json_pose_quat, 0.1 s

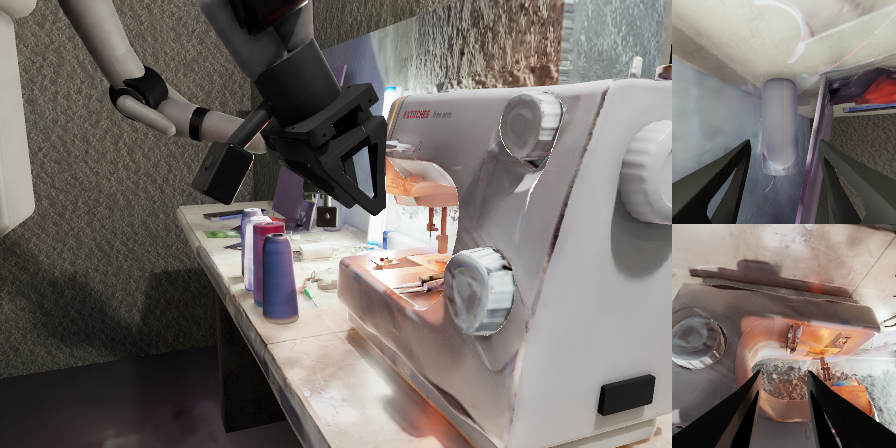R 380 -359 191, 53 11 -84, -20 98 1, 39. L 556 310 84, 25 77 -59, -95 32 2, 61. Camera 225 -769 256, 30 93 -20, 95 -31 0
{"right": {"position": [0.380, -0.359, 0.191], "rotation": [0.281, -0.093, 0.955, 0.031], "gripper": 0.039}, "left": {"position": [0.556, 0.310, 0.084], "rotation": [0.362, -0.514, 0.729, 0.271], "gripper": 0.061}}

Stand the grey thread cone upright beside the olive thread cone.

{"right": {"gripper": 0.040}, "left": {"position": [0.570, 0.307, 0.082], "rotation": [0.351, -0.550, 0.703, 0.283], "gripper": 0.062}}
